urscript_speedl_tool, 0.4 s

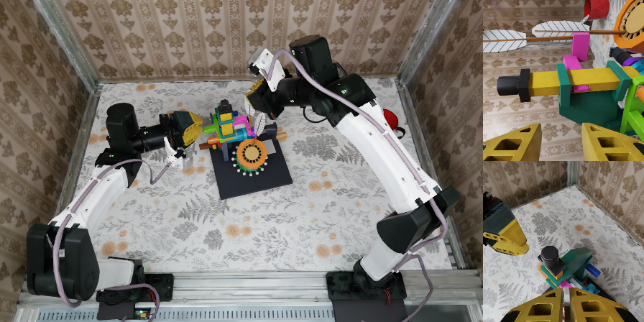R 8 590 510, -74 53 42, 50 1 87, 3. L -125 687 499, 90 15 42, -14 99 -6, 26. Camera 965, -2 87 50, 100 2 0

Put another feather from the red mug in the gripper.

speedl(in_tool([-0.025, -0.001, 0.015, 0.03, -0.03, 0.00]), a=5) # right
rq_move(255) # right
speedl(in_tool([0.000, 0.000, 0.000, 0.00, 0.00, 0.00]), a=5) # left
rq_move(183) # left
